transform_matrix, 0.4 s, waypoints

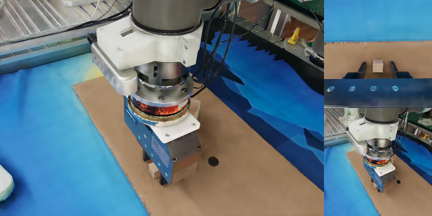R 649 62 28, 0 0 -100, -6 -100 0, 49. Camera 834 309 446, -45 -59 -67, -83 56 6
matrix: 0.998 -0.056 0.001 0.649 -0.056 -0.998 -0.004 0.062 0.002 0.004 -1.000 0.028; gripper: 0.049

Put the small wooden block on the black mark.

matrix: 0.998 -0.056 0.000 0.649 -0.056 -0.998 -0.005 0.062 0.001 0.005 -1.000 0.027; gripper: 0.007
